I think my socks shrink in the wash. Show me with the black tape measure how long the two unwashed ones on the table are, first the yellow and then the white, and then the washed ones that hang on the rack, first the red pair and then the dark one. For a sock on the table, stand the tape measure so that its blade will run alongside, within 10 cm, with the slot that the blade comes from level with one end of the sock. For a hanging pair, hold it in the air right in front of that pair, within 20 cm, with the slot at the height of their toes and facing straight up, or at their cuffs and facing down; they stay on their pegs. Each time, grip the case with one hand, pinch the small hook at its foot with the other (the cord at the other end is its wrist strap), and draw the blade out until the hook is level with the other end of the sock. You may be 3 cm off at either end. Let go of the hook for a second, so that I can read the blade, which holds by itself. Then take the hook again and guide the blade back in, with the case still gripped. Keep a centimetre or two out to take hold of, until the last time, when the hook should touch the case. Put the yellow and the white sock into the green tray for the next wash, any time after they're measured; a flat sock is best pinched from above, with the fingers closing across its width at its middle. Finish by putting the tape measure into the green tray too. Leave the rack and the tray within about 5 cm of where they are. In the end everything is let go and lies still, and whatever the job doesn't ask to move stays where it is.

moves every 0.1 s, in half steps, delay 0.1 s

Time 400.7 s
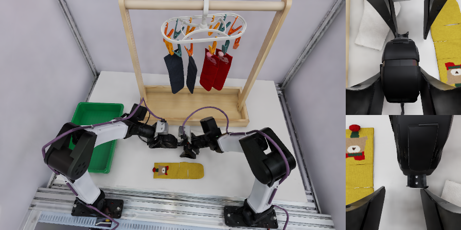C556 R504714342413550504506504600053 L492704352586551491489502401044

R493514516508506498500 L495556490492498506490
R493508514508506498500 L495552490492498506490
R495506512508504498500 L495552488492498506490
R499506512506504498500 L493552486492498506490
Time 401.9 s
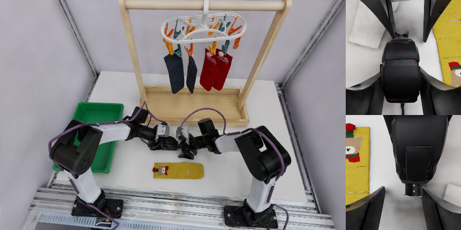C556 R503717343414550505507502600053 L493709352585551491489501401044

R502502506 L491536486490498507490
R502500506 L493524490494498506490
L498508496
L498508496
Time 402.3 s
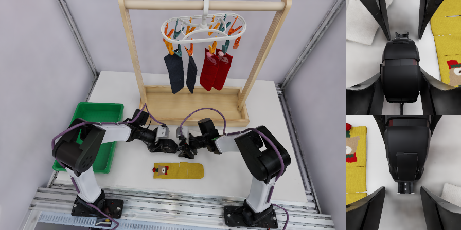C556 R503717344414551506508501600053 L492713350585552489489498401044

L496508496
L496508496
R500500500500500500460 L496508496
R500500500500500500460 L496508496
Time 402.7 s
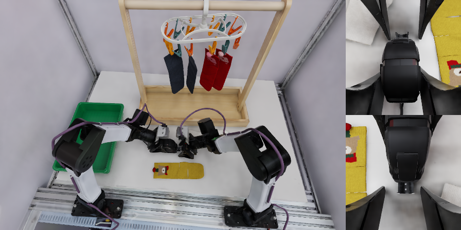C556 R503717344414551506508501600048 L492713350585552489489497401044

R500500498500500500460 L496508496
R500500494498498500479 L496508498
R500500494498498500479 L496508498
R500500494498500500479 L496508498
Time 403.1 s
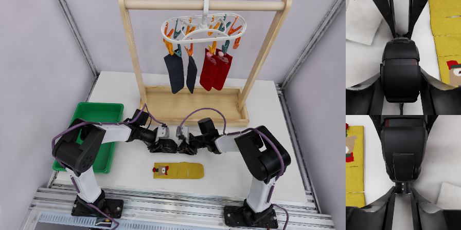C556 R503717344414551508509500600021 L492713350585552489489497401044

R507502490498496500490 L496508498
R515502483498492500490 L496508498
R535502476496492500490 L496508498
R552504469496488500490 L496508498
R576504464494490498490 L496508498
R592504459494492496490 L496508498
R596504459494494496490 L494506498
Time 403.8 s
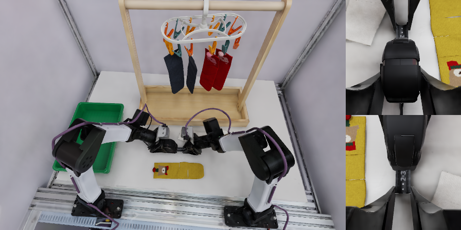C556 R510717344414550506507500600021 L492713350585552490489497401044

R594504459494494496490 L494506498
R588502459494494494490 L494506498
R582502462494494492490 L494506498
R578502464493494490490 L494506498
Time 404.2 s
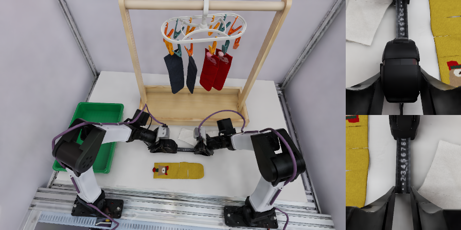C556 R523717343414551507507499600021 L493713350585552490489498401044

R574500466493494490490 L494506498
R574498468493492490490 L494506498
R574498468493492490490 L494506498
R577496470493492488490 L494506500
